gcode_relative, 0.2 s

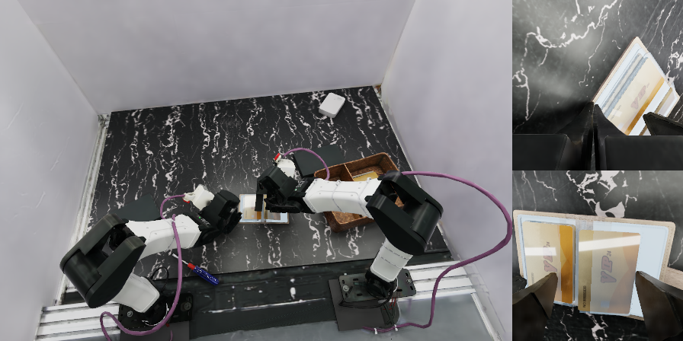R 271 -43 31, 54 20 -82, -4 -97 -26, 77. L 252 68 18, 63 -18 -76, 49 -67 56, 0. Camera -143 26 891, 54 -4 -84, -10 -99 -2

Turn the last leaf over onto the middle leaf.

T1 G91 G1 X0.5 Y1.4 Z3.8 A1.7 B-0.4 C-0.2 S78.1
